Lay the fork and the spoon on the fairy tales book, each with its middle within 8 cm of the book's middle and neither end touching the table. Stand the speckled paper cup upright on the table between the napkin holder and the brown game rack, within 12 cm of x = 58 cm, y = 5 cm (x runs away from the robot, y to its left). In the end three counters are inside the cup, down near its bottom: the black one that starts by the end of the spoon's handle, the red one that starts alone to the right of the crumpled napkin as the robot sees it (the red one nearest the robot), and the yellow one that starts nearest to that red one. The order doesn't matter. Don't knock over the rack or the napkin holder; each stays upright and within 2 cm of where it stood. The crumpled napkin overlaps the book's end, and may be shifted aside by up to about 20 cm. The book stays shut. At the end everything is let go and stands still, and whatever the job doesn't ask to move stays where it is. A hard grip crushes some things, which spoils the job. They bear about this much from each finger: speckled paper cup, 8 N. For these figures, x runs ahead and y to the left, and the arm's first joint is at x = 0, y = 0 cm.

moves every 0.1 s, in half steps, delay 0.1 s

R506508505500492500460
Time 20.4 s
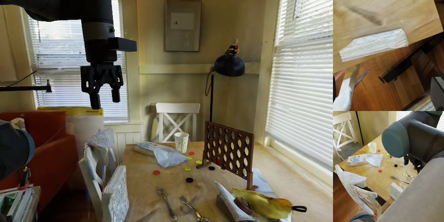C512 R457526381504600500469501405085

R509516508500482500460
R521536521500458500460
R532558530499436503490
R543578543499412503460
R552594551497396505468
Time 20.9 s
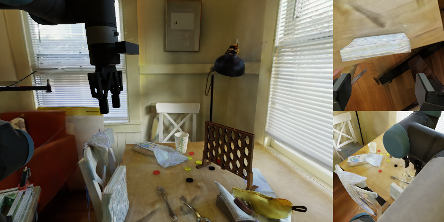C512 R460529382504600501483501401052

R555604556497386505481
R559610559497382505481
R561614560497378503489
R561618560497378503500
R564624562497376503500
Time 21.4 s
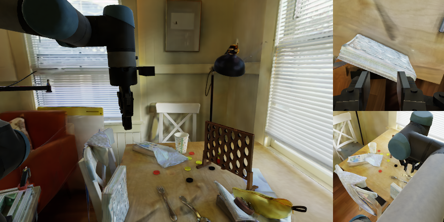C512 R469543390502600501540500408026

R564628564497376503500
R567634565497376503500
R567640567498376501500
R570648570498376501500
R574656573498376501500
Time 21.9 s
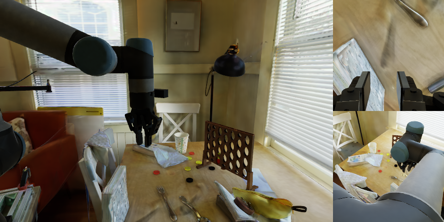C512 R480561400501600501587499451026

R576672575498380501500
R579684576498384501500
R567696567498402501500
R558706557498418501500
R538694540498442501500
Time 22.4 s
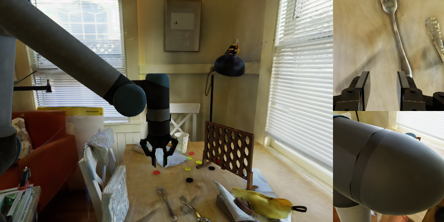C512 R491586411501600501600499509026

R523680526499462503500
R511640515501478502500
R502608508501488502500
R497572503
R494544502
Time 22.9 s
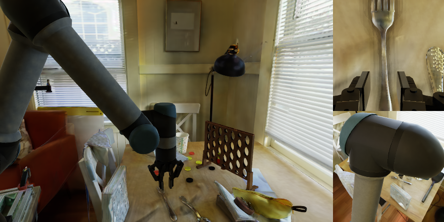C512 R496610415501600501596499529026

R494526500
R492516501
R492510501
R492508501
R494506500
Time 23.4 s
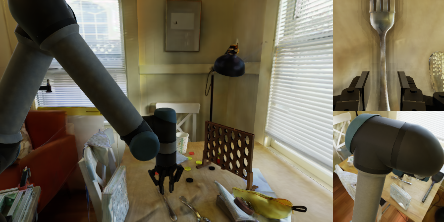C512 R496614415501600501596499529026

R494504500
R496502501
hold
hold
hold
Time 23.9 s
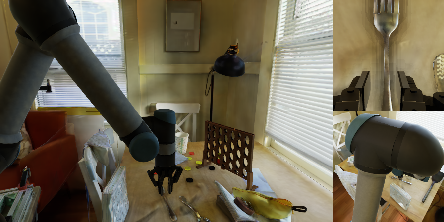C512 R495614416500600501595499530026

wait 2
R506518498
R508538498500496500500
R508548498
R508552498
R508542498
R508532498
R506520498
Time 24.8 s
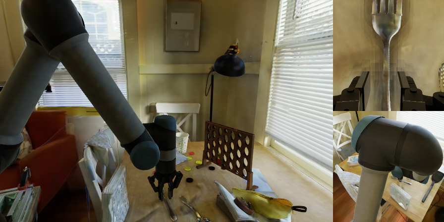C512 R495621416500600501595500531026

R506512498
R506506498
R506502498
R506500498499502498474
R504498499499502498474
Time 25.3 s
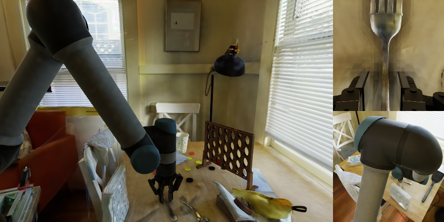C512 R496623415500600501595500532026

R504498499499502498474
hold
R500478500500500500486
R500458500500500500493
R495416512500504500493
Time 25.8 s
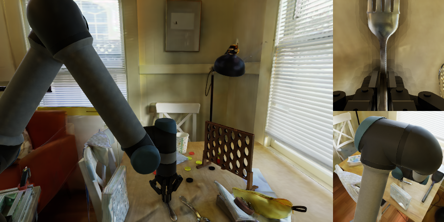C512 R496622415501600500595499531007

R495380525500506500493
R486370567500516500493
R477372608500526500493
R468394651500536500493
R462416678500542500493
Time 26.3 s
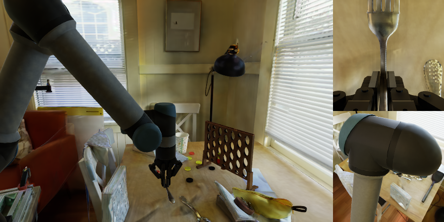C512 R495608422501600500597499525007

R457432696500546500493
R454444705500548500493
R453452710500550500493
R452458712499550503493
R450460713499550503493
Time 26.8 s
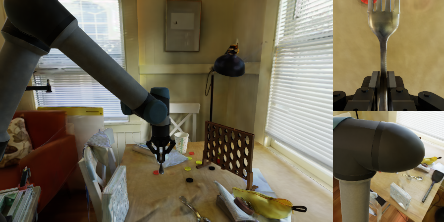C512 R490598450501600500600499501007

R450462713497550505493
R448464714495548506493
R448466714494548508493
R447468712495546510493
R447470712493546513493
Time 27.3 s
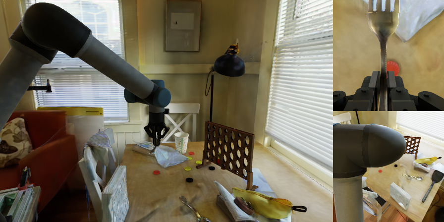C512 R484592481499600499597501475007

R447472712494546514493
R447474710493544517493
R450484692493540517493
R452494674493536519493
R462514632496526514493
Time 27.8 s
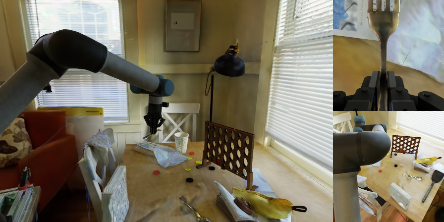C512 R478588512491600497588506453007

R469528594497518511493
R478528557498512507493
R483522533497506505493
R488514516
R490508507
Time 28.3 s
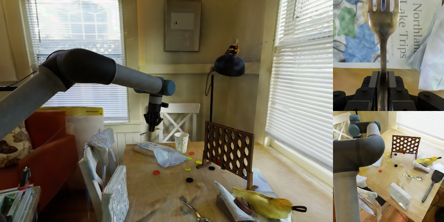C512 R475590526486599497582510444007

R491504505
R492504502
R492502502
R494502502
hold
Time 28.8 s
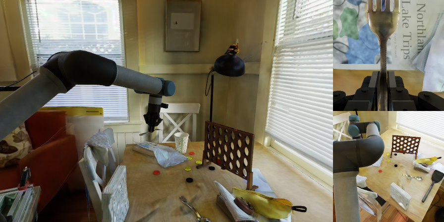C512 R474591527485599496582510444007

hold
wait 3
R503512497
R503526497
R505552494
R506576492500502500493
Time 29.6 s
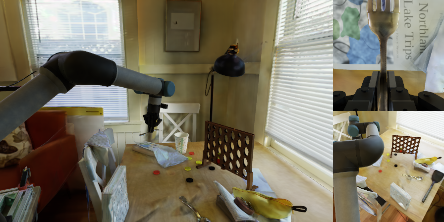C512 R473592527485599496582510444007

R505592490
R505604490
R506594492
R504580492
R505560494
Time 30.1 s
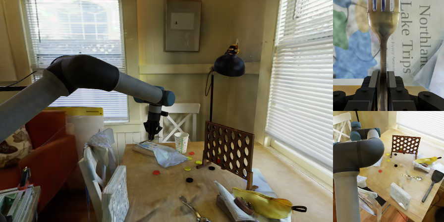C512 R474605526485599496582510444007

R503542495
R503528495
R503518497
R503510497500502500514
R503508497500502500512
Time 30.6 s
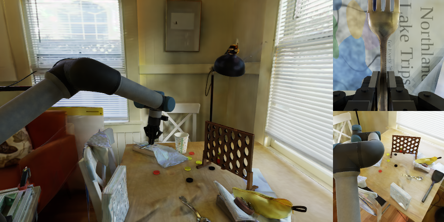C512 R474610526485599496582510444007

R505484496500502500512
R510462497500502500512
R521428474499494498506
R535396451501488497500
R551404404503474495507
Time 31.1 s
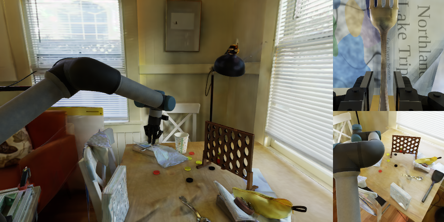C512 R475608525485599496582510444020

R561422361504464492507
R569446327503454491507
R573464307505450490507
R574472296505446490500
R574478290505446490500
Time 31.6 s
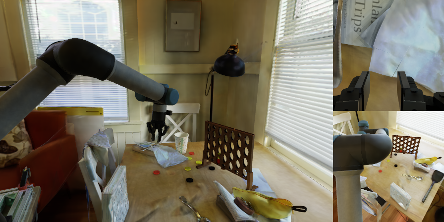C512 R483598505489599495591508460026

R573480288505444490500
R573482288507444489500
R573484288507444489500
R573488288507446489500
R573494288508448491500
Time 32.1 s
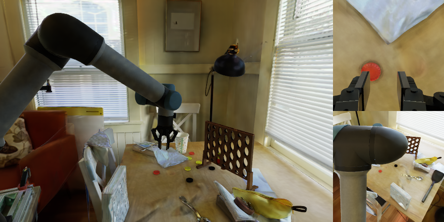C512 R494597474495600496599505488026

R573498288506450492500
R573506288506452494500
R573512288505452494500
R574522290505456494500
R572528290505458496500
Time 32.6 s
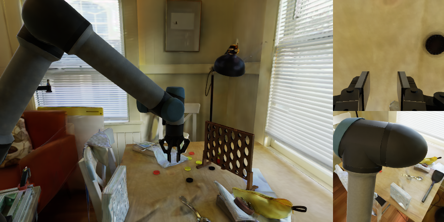C512 R505598443499600499599502514026

R573538294503460497500
R572544297503464497500
R563558321501468497500
R556572344501474497500
R538576387500482500500
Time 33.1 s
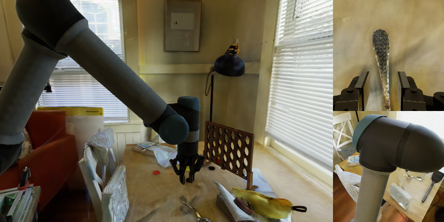C512 R516604413500600500594500533026

R525578425500488500500
R513558456500494500500
R507538475
R502522487
R500510494
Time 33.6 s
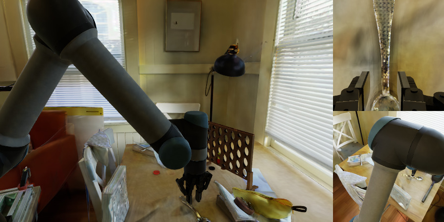C512 R520614402500600500592500539026

R501506496
R499502498
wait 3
R502514499500498500500
R506528498500496500500
R506540498
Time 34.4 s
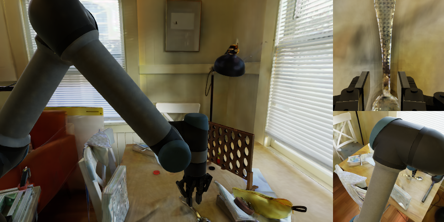C512 R520615402500600500592500540026

R506544498
R504538499
R504528501
R503518501
R503510501
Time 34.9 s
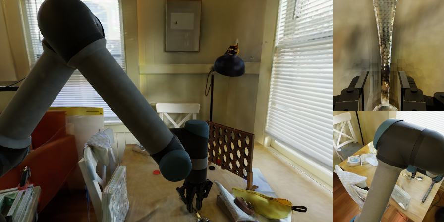C512 R521621401500600500591500541026

R503504501
hold
R503500501500500500474
R503500501500500500474
R503500501500500500474
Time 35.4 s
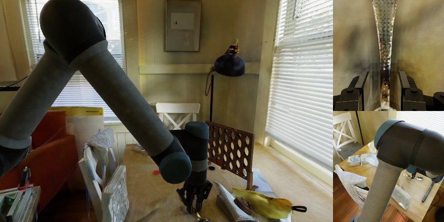C512 R521622401500600500591500541026

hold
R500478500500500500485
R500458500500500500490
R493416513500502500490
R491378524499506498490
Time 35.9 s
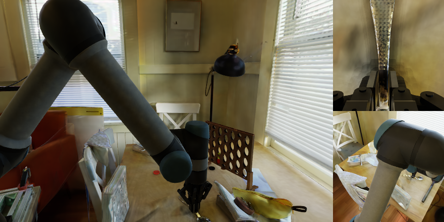C512 R521621401500600500591500541010

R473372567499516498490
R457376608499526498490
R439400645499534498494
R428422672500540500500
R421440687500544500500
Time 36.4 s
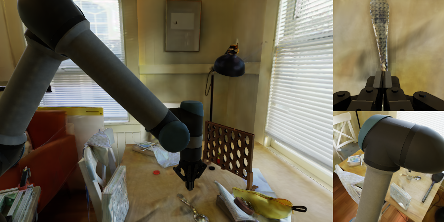C512 R516605412500600500595500532002

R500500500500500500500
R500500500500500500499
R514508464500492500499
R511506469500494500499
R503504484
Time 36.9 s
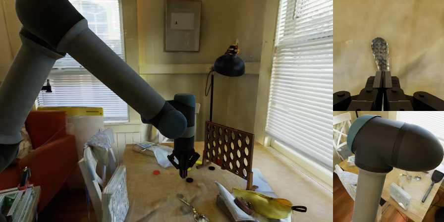C512 R513602422500600500597500525002

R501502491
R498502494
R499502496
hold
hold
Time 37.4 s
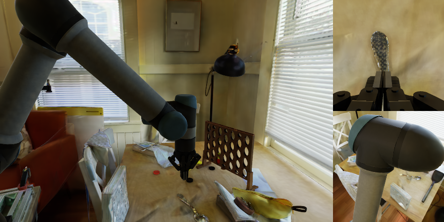C512 R513602420500600500597500526002

hold
hold
R506504486500494500525
R510510472500490500525
R523522440500480500525
R533534412500474500525
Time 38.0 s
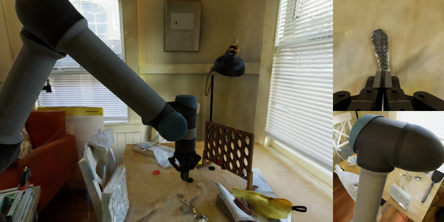C512 R514603419500600500596500527007

R537554404500472500514
R535568405502472499500
R528572428502478499500
R518570450500484500500
R510552472500490500500
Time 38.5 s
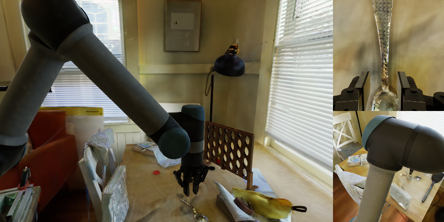C512 R518610406500600500592500540026

R505534484
R502520493
R501510496
R499506498
R499504498
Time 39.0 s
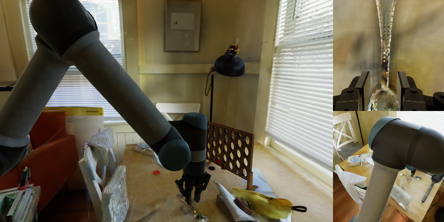C512 R519615404500600500590500543026

hold
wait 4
R500514506500502500500
R499528511
R499538511
R499542509
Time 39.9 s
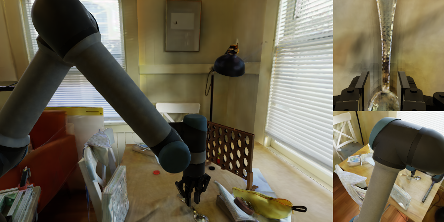C512 R519617404500600500591500543026

R500536506
R499528504
R499518504
R499512504
R499506504
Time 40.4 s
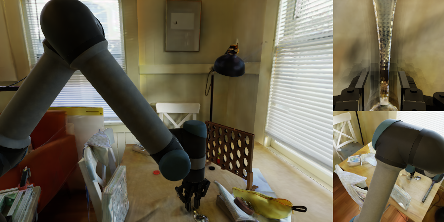C512 R519622404500600500591500542026

R499504504
R499500504500502500474
R499500504500502500474
R499500503500502500474
hold
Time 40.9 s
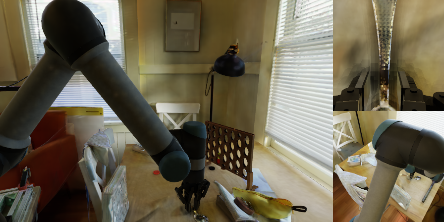C512 R519623404500600500591500542020

R501476502500500500485
R500454500500500500490
R495410516500504500490
R489370533499508498490
R470366579501520497490
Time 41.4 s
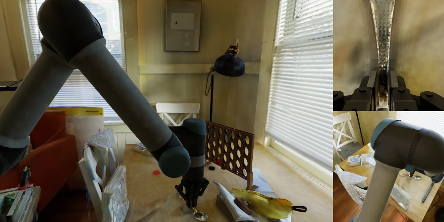C512 R518619405499600500591501541010

R454374619501530497490
R437400658501538497490
R426422685499544498490
R420438699499548498490
R416448707499550498490
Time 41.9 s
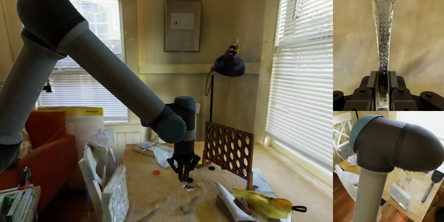C512 R511603423500600500597500526010

R415452709499552498490
R413454710502552499490
R413460710500552500490
R412466712501550502490
R412470712499550503490
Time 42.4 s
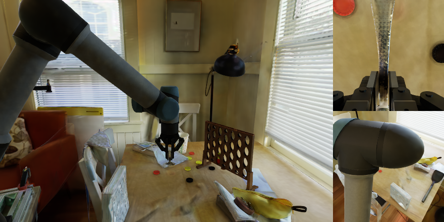C512 R499597454500600500600500500010

R410476713499550504490
R410480713499548504490
R408484714498548507490
R408490714499546509490
R408494714499546511490
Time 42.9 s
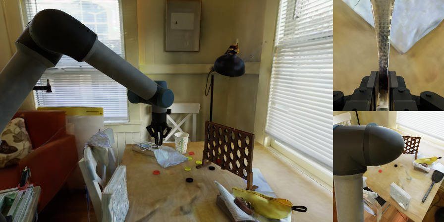C512 R486593486498600499597501474010

R408500714500544513490
R408504714500544513490
R415514697500540513490
R423522680500536513490
R440534636501528510490
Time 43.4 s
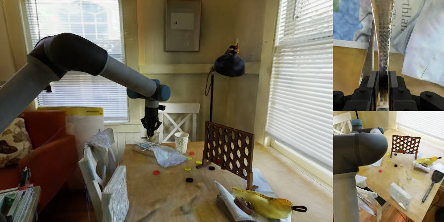C512 R473594518492600500588507453010

R455542598501520508490
R473536559500512506490
R486524534501506504490
R493514517
R498506507
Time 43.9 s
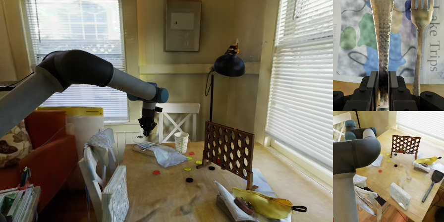C512 R466599532489599501582510444010

R499502504
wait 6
R500524500
R501550502
R500560500
R500564500
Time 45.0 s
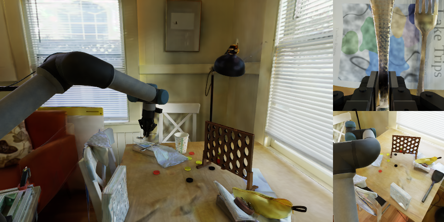C512 R466601533488599502582511444010

R499552498
R497540497
R497526497
R497518497
R497512497498500501514
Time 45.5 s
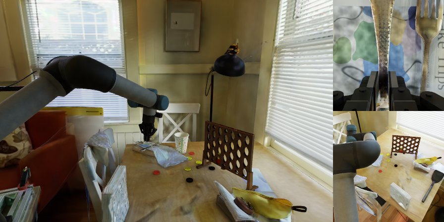C512 R466608533489599502582511444010

R497508497498500501510
R499488496498500501510
R501468496498500501510
R520434491506504492506
R538402486514506483500
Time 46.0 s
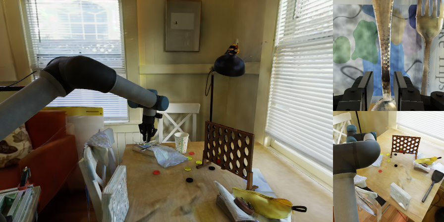C512 R466608533488599502582511444021

R568406476531512465540
R592422465547516449540
R609446455560520437540
R620464447566524429540
R626476441571526425540
